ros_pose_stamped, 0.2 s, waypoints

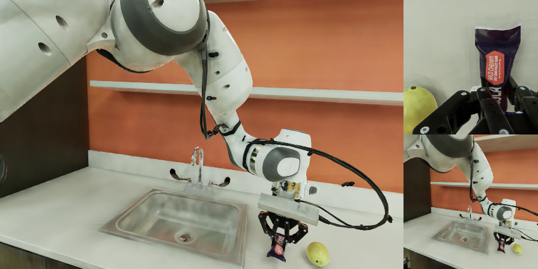R 487 -457 145, -2 1 -100, 22 98 1, 26. Camera -81 -349 551, 96 25 -16, 26 -96 6
pose: {position: {x: 0.4868, y: -0.4567, z: 0.1452}, orientation: {x: -0.109, y: -0.994, z: -0.006, w: 0.009}}
gripper: {position: 0.0264}

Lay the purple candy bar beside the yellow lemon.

pose: {position: {x: 0.4973, y: -0.4608, z: 0.1333}, orientation: {x: -0.091, y: -0.996, z: 0.000, w: -0.002}}
gripper: {position: 0.0000}
